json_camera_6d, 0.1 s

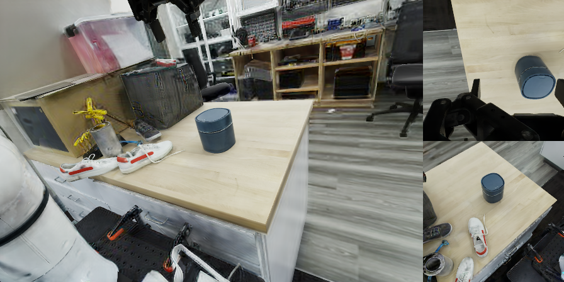R -63 -196 399, 30 70 65, -82 -16 55, 87. Camera 431, -21 -86 -47
{"arm": {"position": [-0.063, -0.196, 0.399], "rotation": [-0.486, 0.696, -0.529, -0.822, -0.157, 0.548], "gripper": 0.087}}

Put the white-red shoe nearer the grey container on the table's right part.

{"arm": {"position": [-0.068, -0.192, 0.408], "rotation": [-0.493, 0.692, -0.527, -0.818, -0.163, 0.552], "gripper": 0.087}}
